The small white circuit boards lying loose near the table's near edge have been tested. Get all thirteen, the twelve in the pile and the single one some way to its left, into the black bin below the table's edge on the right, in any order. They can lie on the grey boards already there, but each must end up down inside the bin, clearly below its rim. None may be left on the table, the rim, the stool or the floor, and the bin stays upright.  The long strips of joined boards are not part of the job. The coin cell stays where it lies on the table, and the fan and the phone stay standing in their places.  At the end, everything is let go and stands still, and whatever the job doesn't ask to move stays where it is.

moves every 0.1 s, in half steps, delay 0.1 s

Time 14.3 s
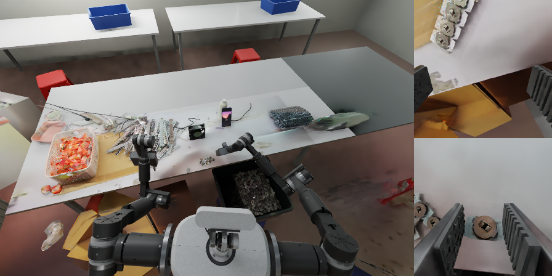C551 R539779441481587546595504532030e620741360 L410773407501600498600499493080e420768357

R675524427494500494500e667512448
R659520420495498491500e652504443
R623518425495500491500e616498448
R579512452497500495500e572496464
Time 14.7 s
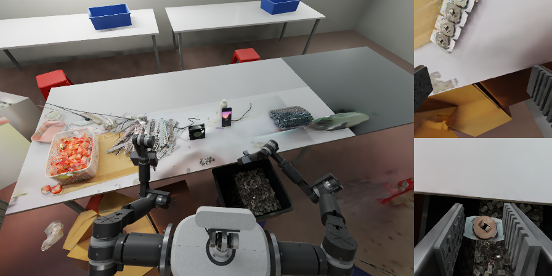C551 R570783425484589542594501533030e648743352 L410773407501600498600499493080e420768357

R534506482e530498484
R510502497
hold
hold
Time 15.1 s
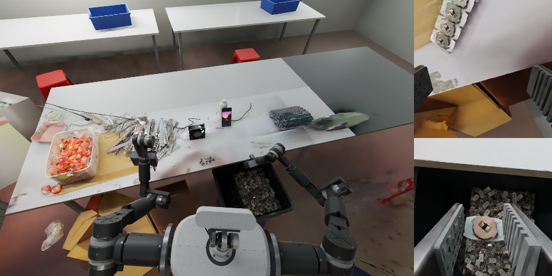C551 R574784422485590541594500533030e654745347 L410773407501600498600499493080e420768357

hold
R497540495497500499500e496512493
R494640478487502498500e489544478
R495746445475502494500e481572458
R503798405473500491500e477586446
R510774382475498489500e480578444
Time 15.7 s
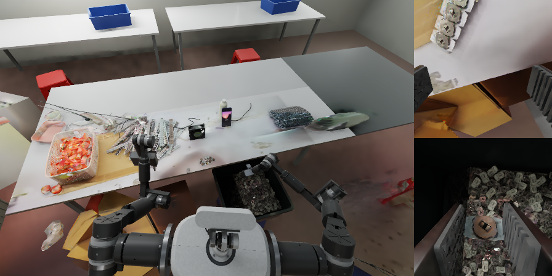C551 R574827414488594531595501532030e652754342 L410773407501600498600499493080e420768357

R512690399480498491500e484554458
R506578452491498496500e493524481
R500516488
hold
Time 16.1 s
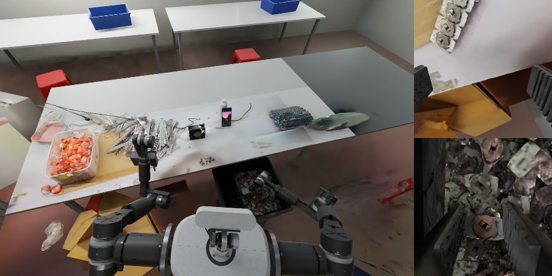C551 R575851401492597522594500533030e650762335 L410773407501600498600499493080e420768357

hold
hold
R500498500500500500514
R500498500502500499512
hold
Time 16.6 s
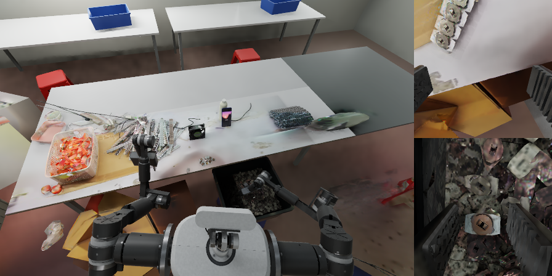C551 R575851401492597523594500533043e650762335 L410773407501600498600499493080e420768357

hold
hold
hold
R497476502
R495452503
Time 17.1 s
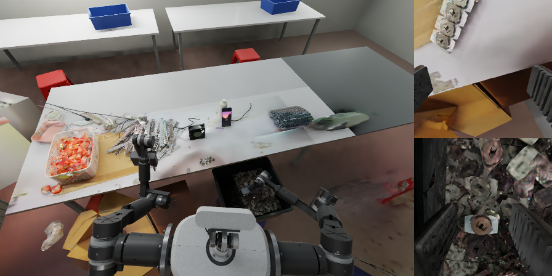C551 R575849400492597522594500533042e650761336 L410773407501600498600499493080e420768357

R476432510504492502516
R458418519508486505516
R448412522509484506505
R445412524509482506500
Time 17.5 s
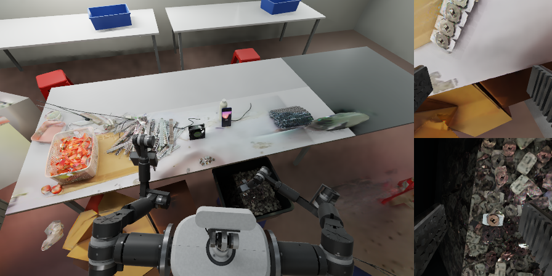C551 R567833403487596525591501541058e650757340 L410773407501600498600499493080e420768357

R440410525510482505500
R442412524510484505500
R439408523510482505500
R439408523510482505500
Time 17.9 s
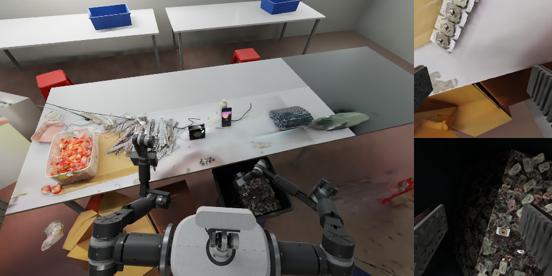C551 R555815407480594529585502553058e646751347 L410773407501600498600499493080e420768357

R441410522509482506500
R442410524509482506500
R438414526510482505500
R433414529510482505500
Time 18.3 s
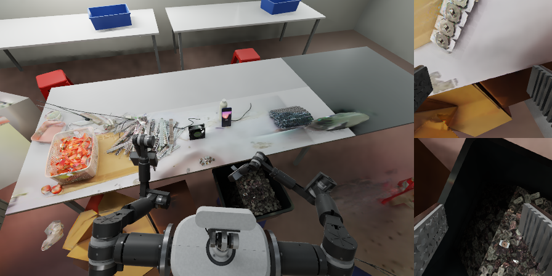C551 R543797412472591531576501565058e640744354 L410773407501600498600499493080e420768357

R431422533509486506500
R428426539508488505500
R426434540505488504500
R424438541505488504500
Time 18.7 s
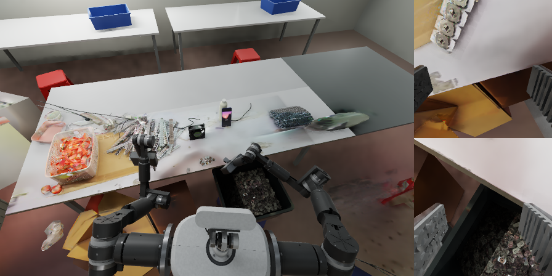C551 R528782419465588532569501572058e630738360 L410773407501600498600499493080e420768357

R436452534505492504500
R447460528505494504500
R473480514
R490492503
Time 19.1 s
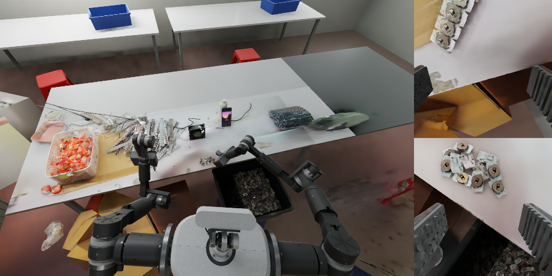C551 R518774425462586533565500576058e621734364 L410773407501600498600499493080e420768357

hold
hold
R487504510500504500500e480498502
R451512532500516500500e436496506
R413520546498528501500e388490507
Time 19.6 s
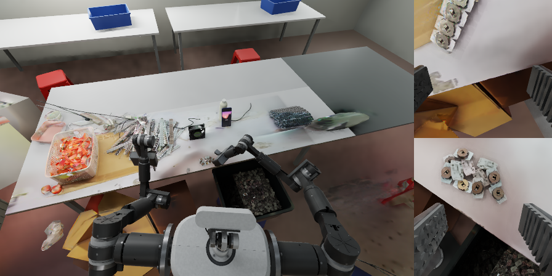C551 R515775429464586535570500571058e613733365 L410773407501600498600499493080e420768357

R387524538498530501500e363484501
R392524523500526500500e370482494
R423516504499514498500e410486491
R465504496e459494494
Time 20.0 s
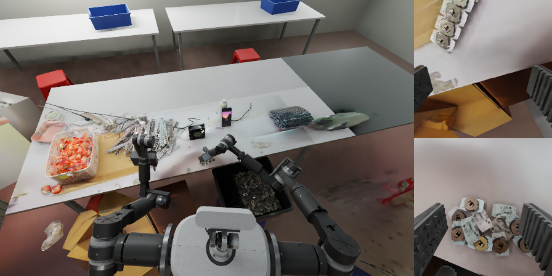C551 R495780435471587541582500557058e594730365 L410773407501600498600499493080e420768357

R488498496
hold
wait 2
R497510507500504500495
R493520511500508500495
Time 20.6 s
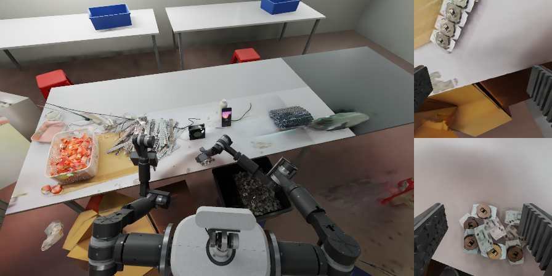C551 R495781436472587542583500556056e589730364 L410773407501600498600499493080e420768357

R492524510500510500490
R489524509500508500490
R490524511498508501490
R491520508498508501490
